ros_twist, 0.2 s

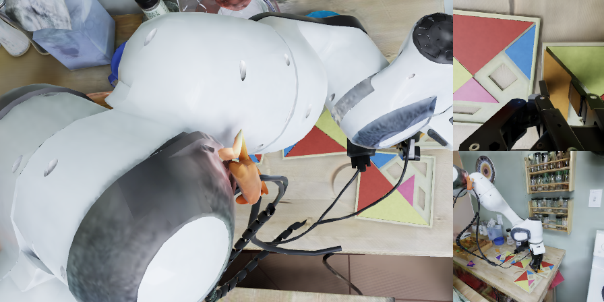R 425 -315 20, 0 0 -100, 100 -1 0, 29. Camera 144 -205 856, 28 24 -93, 7 -97 -23

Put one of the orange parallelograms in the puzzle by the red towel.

twist: {linear: {x: -0.004, y: 0.004, z: -0.004}, angular: {x: -0.02, y: -0.02, z: -0.01}}
gripper: {position: 0.042}
